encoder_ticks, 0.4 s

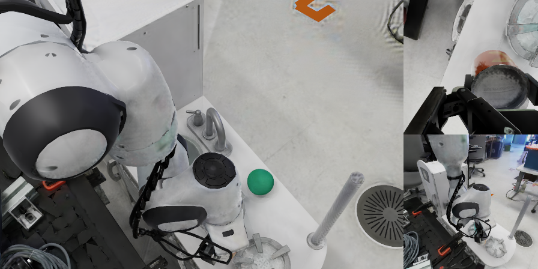R joints 1 59 -6 -116 23 178 38, 519 -95 91, 5 -6 -100, 89 45 2, 65. Camera 290 -349 1124, 29 43 -86, 83 -56 0
2055,2721,1977,728,2305,4077,2480,65

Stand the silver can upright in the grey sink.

2099,2596,1980,601,2237,4073,2391,26
